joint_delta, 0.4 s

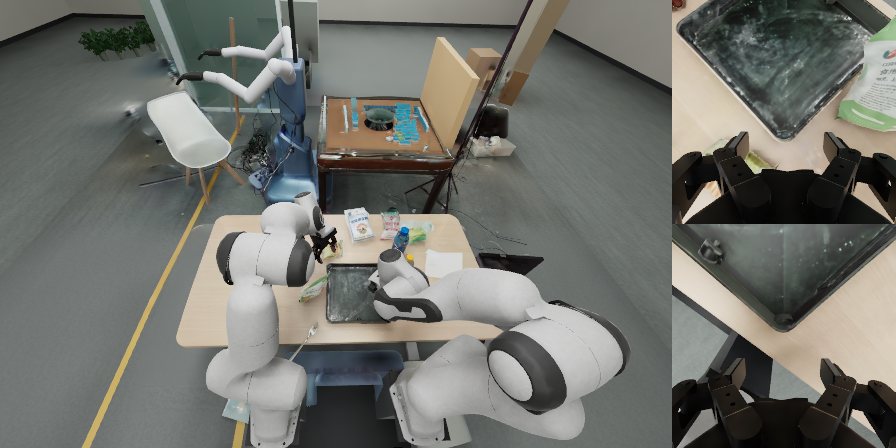R joints 33 -21 -18 -169 -19 132 -57, 247 -194 119, -21 -21 -96, 71 -71 0, 76. L joints -12 24 0 -116 -24 123 94, 515 72 108, -29 -29 -91, -71 71 0, 76. Camera -108 70 1106, 63 -3 -78, -2 -100 3

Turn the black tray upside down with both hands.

R505594493499497593506501 L501541493503490537513501
